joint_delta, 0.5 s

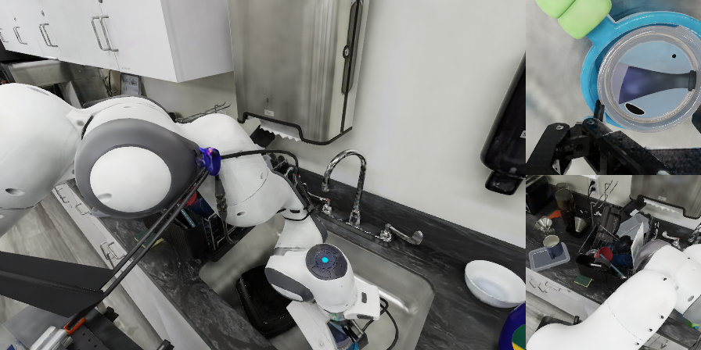R joints -36 57 -2 -101 53 174 -58, 499 -443 -96, 28 -13 -95, 52 86 3, 81. Camera 77 -478 605, 73 46 -51, 51 -86 -4

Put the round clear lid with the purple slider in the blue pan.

R501504499505495499503461
